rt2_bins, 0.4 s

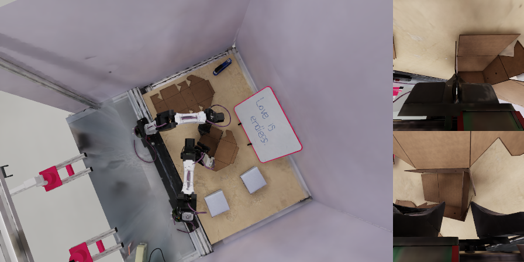R 274 26 72, 58 -24 -78, -69 -66 -30, 69. L 322 126 64, -17 -17 -97, 66 -75 2, 2. Camera 236 43 1490, 4 8 -100, 89 -45 0

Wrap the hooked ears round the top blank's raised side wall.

0 134 125 116 108 148 126 56 128 128 128 128 128 128 255
